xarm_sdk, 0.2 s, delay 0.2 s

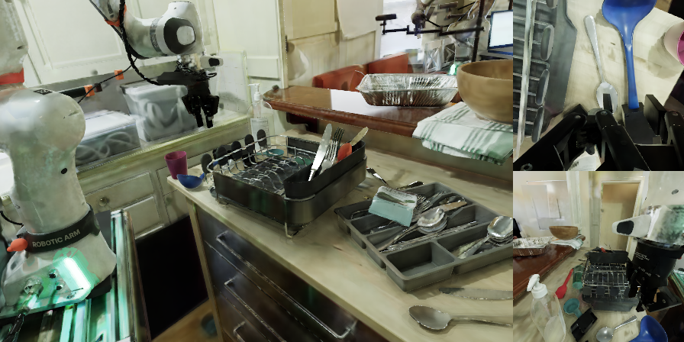R 391 342 194, 1 1 -100, -57 82 0, 33. Camera 182 -657 484, 31 85 -43, 92 -39 -10
arm.set_servo_cartesian([391.4, 342.3, 194.4, 179.8, 0.9, -145.5])
arm.set_gripper_position(337)

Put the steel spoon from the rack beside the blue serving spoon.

arm.set_servo_cartesian([386.7, 337.5, 195.7, 180.1, 0.3, -147.6])
arm.set_gripper_position(331)
